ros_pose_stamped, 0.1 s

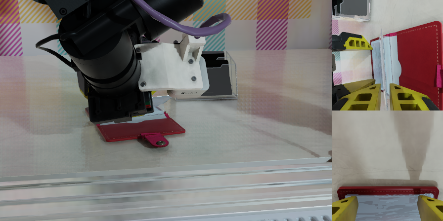R 273 41 17, 4 1 -100, 24 -97 0, 60. L 168 33 46, 80 -22 -55, -57 -6 -82, 8. Camera -373 65 197, 94 -14 -30, -14 -99 0
right_pose: {position: {x: 0.2726, y: 0.0411, z: 0.0171}, orientation: {x: -0.992, y: -0.121, z: -0.020, w: 0.004}}
right_gripper: {position: 0.0605}
left_pose: {position: {x: 0.1681, y: 0.0326, z: 0.0459}, orientation: {x: -0.604, y: 0.640, z: -0.405, w: 0.246}}
left_gripper: {position: 0.0081}

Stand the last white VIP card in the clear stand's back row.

right_pose: {position: {x: 0.2708, y: 0.0402, z: 0.0153}, orientation: {x: -0.992, y: -0.122, z: -0.015, w: 0.001}}
right_gripper: {position: 0.0596}
left_pose: {position: {x: 0.1641, y: 0.0167, z: 0.0636}, orientation: {x: -0.615, y: 0.622, z: -0.434, w: 0.218}}
left_gripper: {position: 0.0082}
